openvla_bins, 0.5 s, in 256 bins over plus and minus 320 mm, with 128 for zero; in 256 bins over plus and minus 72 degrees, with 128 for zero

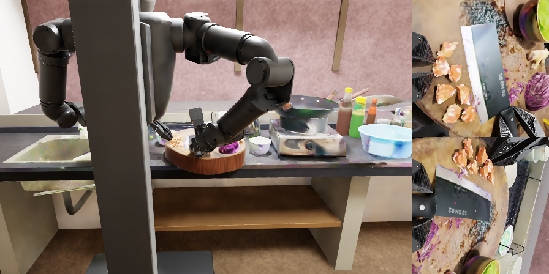R -29 46 1205, -11 15 98, 95 -26 15, 34. L -171 6 1333, 70 71 6, -24 31 -92, 11. Camera 518, 0 -95 -32

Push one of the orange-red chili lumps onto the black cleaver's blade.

128 128 128 128 128 128 0 151 130 120 128 128 128 29
